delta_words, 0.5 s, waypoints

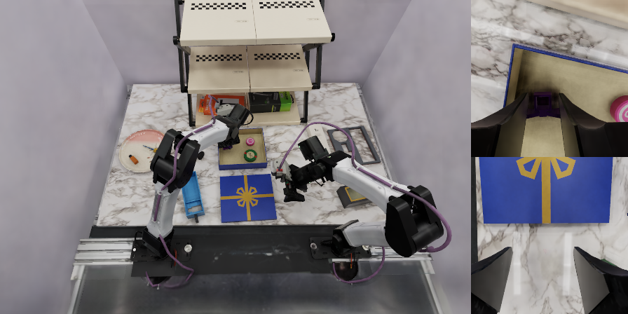R 174 860 370, -67 74 -5, -6 0 100, 69. L -38 907 605, -16 82 55, 96 -1 29, 34. Camera 929, 0 86 51, 100 0 0

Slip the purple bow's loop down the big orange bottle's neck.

R right 0 tipaway 0 open 1 L left 1 down 1 tipaway 0 close 29
